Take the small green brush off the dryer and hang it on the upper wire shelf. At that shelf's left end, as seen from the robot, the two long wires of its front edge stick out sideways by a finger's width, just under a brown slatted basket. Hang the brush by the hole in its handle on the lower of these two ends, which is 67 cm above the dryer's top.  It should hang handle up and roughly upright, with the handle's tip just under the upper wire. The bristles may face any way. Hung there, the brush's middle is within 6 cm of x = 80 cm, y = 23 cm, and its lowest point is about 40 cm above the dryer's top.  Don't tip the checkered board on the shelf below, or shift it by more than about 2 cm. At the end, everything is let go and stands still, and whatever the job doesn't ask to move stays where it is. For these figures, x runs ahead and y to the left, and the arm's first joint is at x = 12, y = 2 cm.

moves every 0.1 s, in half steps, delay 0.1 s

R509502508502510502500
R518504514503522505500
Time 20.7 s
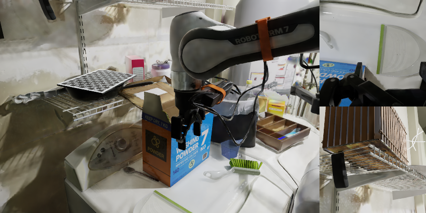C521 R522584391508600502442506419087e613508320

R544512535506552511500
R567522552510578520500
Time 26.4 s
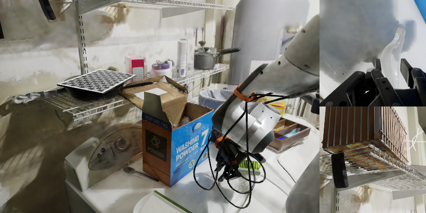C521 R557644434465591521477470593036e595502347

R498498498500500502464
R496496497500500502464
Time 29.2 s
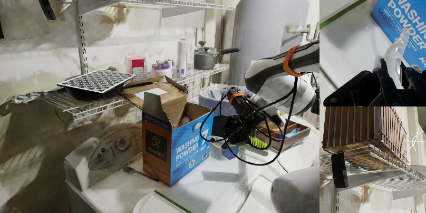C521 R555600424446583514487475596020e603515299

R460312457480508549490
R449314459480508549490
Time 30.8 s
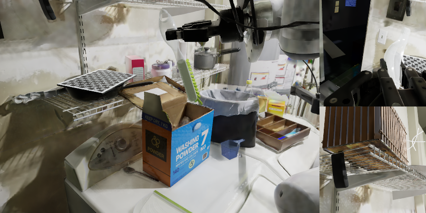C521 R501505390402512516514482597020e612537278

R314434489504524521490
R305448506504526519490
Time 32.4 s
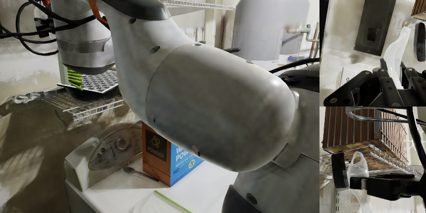C521 R416498411415487551553475581020e539535298

R507460506494504511490
R509462508494504511490
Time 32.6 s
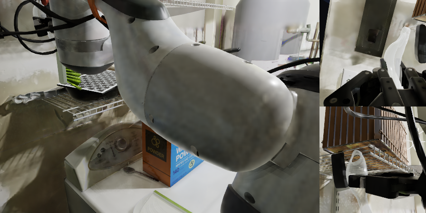C521 R416497411415487551553475581020e539536298

R509464508494502509490
R507468507494500509490
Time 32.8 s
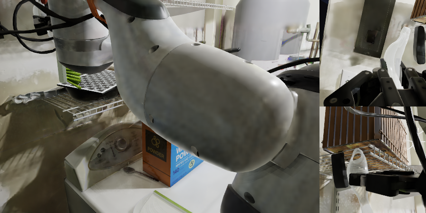C521 R416496411416486552554476581020e539535298

R504476509494500507490
R502486509495500505490
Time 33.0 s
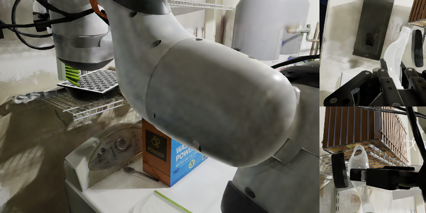C521 R417494411416485552555478581020e539534299

R501496504
R498504500
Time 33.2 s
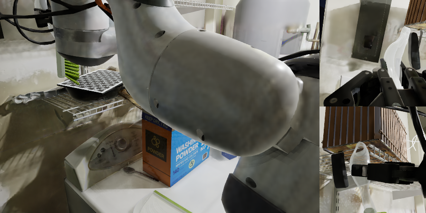C521 R417492412417484553555480581020e539533300

R496506497
R497506495
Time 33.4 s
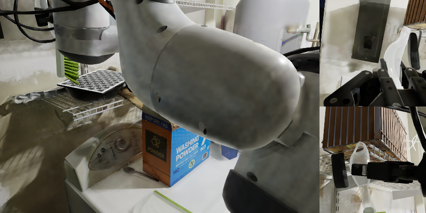C521 R417492412416484553555481581020e540532301

R499504496
hold
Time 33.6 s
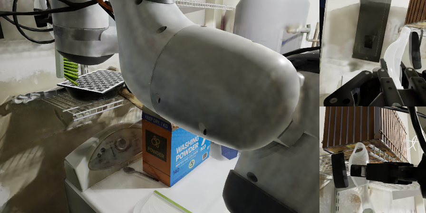C521 R416493412416484553555481582020e540532301

hold
hold
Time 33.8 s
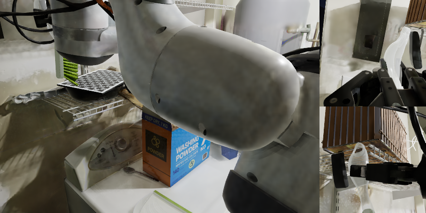C521 R416493412416484553555481581020e540532301

R507500504
R513500509
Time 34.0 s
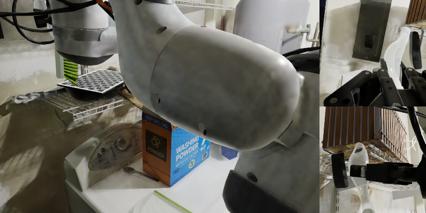C521 R416493412416484553555481581020e540532301

R521498517
R530498524
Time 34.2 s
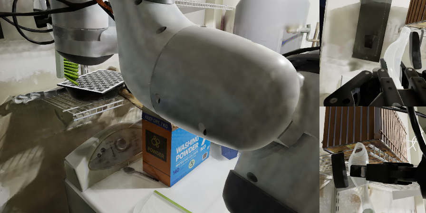C521 R417493412416484553555480581020e540532301

R530500524
R525502517
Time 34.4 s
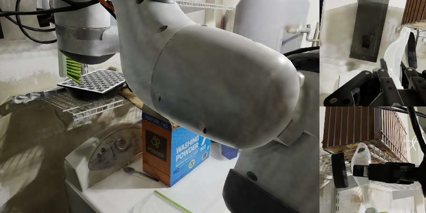C521 R418492414417484554556480580020e540532301

R515504509
R506504501500494500490
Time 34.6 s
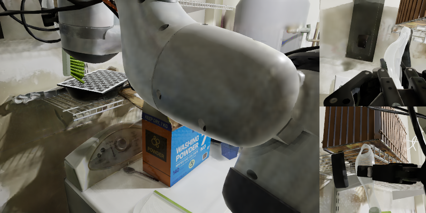C521 R420492416418484555557480579020e540532301

R503504496500492498490
R503504496500492498490
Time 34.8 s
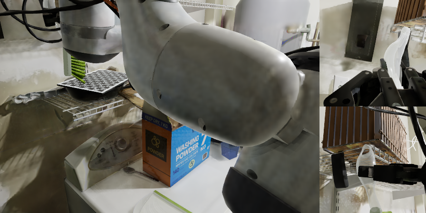C521 R421492416418484555557480579020e540532301

R503504496500494498490
R505504497
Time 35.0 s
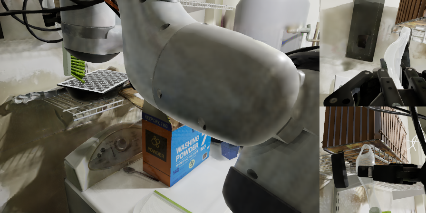C521 R420492416417484554556480580020e540532301

R503504495
R501504494
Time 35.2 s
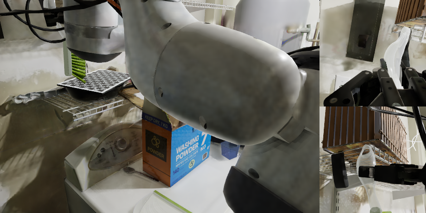C521 R421492416417484553556480581020e540532301

R501502496
hold
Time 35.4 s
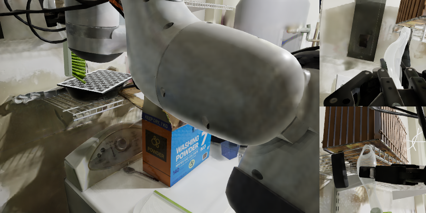C521 R421492415417484553555480581020e541532300

hold
hold
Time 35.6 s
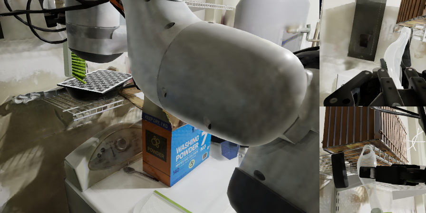C521 R421492415416484553555480581020e541532300

hold
R501500506
R502500511
R504500513
R505500515
R507498516
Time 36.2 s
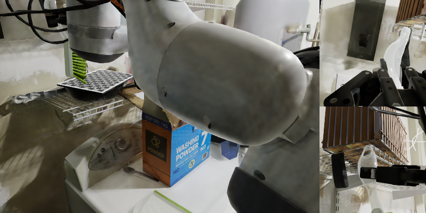C521 R422493416416484553555480581020e541531300

R507498516
R507498516
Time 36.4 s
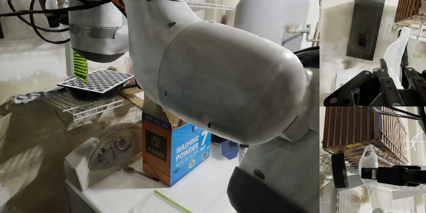C521 R422493417416484553555479581020e541531300

R507498516
R507498516
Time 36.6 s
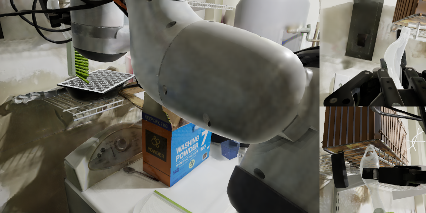C521 R423492417417484553555479581020e541531300

R507498516
R505500515
